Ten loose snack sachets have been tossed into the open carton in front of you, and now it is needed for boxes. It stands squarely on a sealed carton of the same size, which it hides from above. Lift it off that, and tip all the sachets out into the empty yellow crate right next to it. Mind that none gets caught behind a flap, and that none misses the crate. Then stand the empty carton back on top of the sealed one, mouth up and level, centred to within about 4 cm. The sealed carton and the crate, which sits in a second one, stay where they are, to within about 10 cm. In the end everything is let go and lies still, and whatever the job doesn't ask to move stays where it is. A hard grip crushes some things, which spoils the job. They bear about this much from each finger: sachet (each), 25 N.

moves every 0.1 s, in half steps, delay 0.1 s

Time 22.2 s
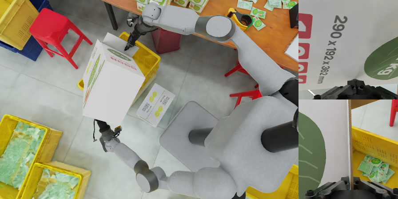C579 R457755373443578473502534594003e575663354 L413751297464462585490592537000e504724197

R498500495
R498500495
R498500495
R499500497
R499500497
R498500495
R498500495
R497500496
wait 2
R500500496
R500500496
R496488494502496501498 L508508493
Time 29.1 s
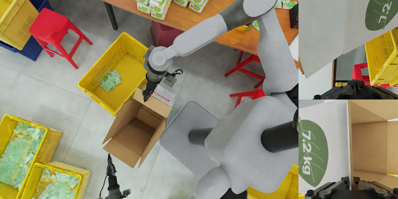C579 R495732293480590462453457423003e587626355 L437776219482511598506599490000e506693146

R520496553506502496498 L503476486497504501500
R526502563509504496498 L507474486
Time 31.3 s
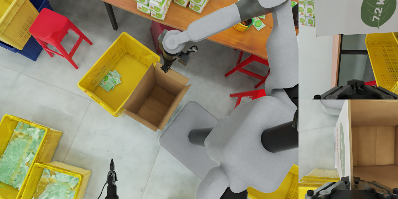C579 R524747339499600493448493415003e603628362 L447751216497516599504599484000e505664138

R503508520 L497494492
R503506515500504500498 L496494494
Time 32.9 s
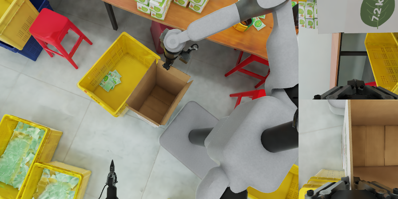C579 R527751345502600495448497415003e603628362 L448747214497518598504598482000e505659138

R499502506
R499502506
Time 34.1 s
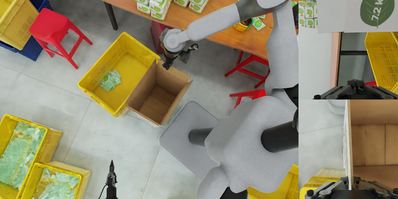C579 R527751346501600496447497415010e603628362 L448747214497518598504598482000e505659138

R498500499499500502505
hold
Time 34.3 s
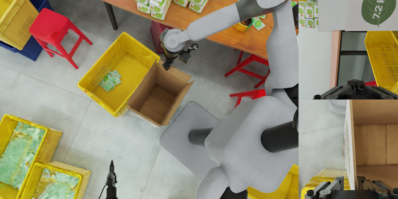C579 R527751346502600496447497415019e603628362 L448747214497518598504598482000e505659138

hold
R496498498
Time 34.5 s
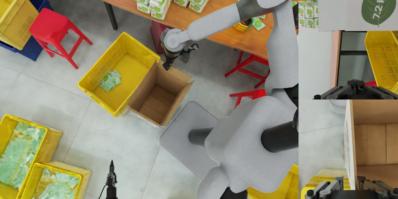C579 R527751346501600496447497415020e603628362 L448747214497518598504598482000e505659138

R497470501503500504520
R499444502504500506520
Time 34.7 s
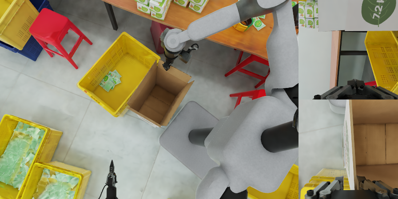C579 R527751346501600496447497415022e604628362 L448747214497518598504598482000e505659138

R498428504506500510515
R501430503506500510505
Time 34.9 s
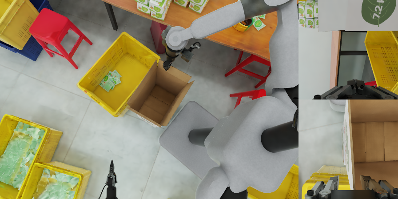C579 R527746346499600497447497415036e606625362 L448747214497518598504598482000e505659138

R502432501505500507500
R501432503505500507500
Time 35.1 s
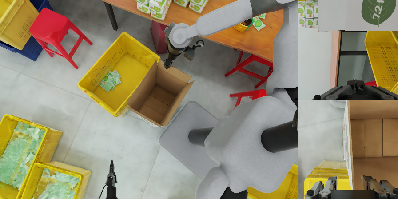C579 R527739347496600499447497415040e610622362 L448747214497518598504598482000e505659138

R501432503506500510500
R503430504506500510500
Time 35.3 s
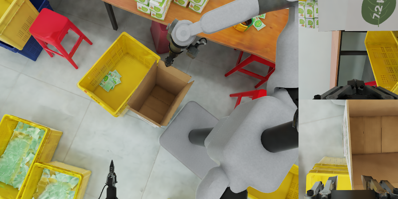C579 R527731347492600501447497415040e615618360 L448747214497518598504598482000e505659138

R502458501504500506500
R500486500
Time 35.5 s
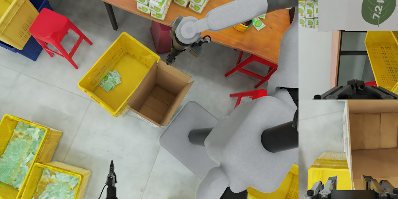C579 R527725348489599503447497415040e618616360 L448747214497518598504598482000e505659138

hold
hold
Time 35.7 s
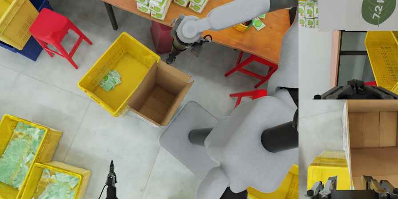C579 R527724347489599503447497415040e619615360 L448747214497518598504598482000e505659138

hold
hold
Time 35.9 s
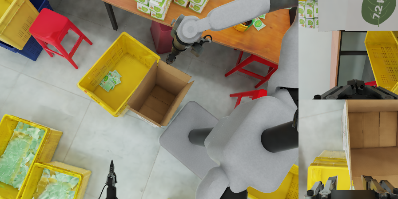C579 R527724347489599503447497415040e619615360 L448747214497518598504598482000e505659138

hold
hold
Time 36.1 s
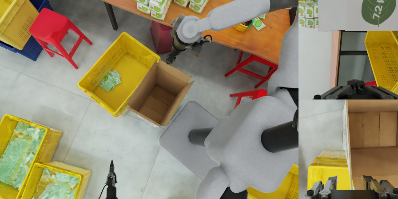C579 R527724347489599503447497415040e619615360 L448747214497518598504598482000e505659138

hold
hold
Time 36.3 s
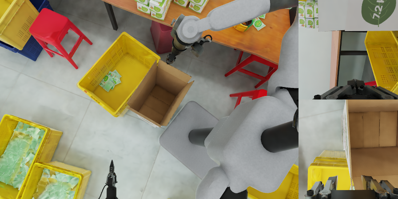C579 R527724348489599503447497415040e619615360 L448747214497518598504598482000e505659138

hold
hold
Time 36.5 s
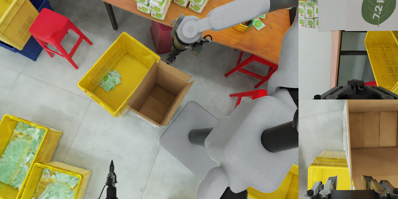C579 R527724348489599503447497415040e619615360 L448747214497518598504598482000e505659138

hold
hold
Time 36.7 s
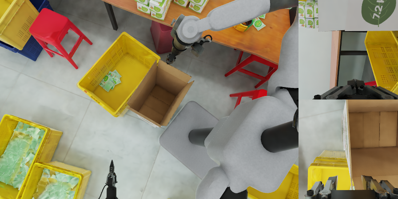C579 R527724348489599503447497415040e619615360 L448747214497518598504598482000e505659138

hold
hold
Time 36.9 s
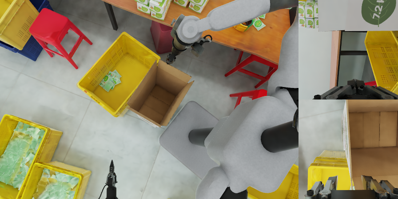C579 R527724348489599503447497415040e619615360 L448747214497518598504598482000e505659138

done
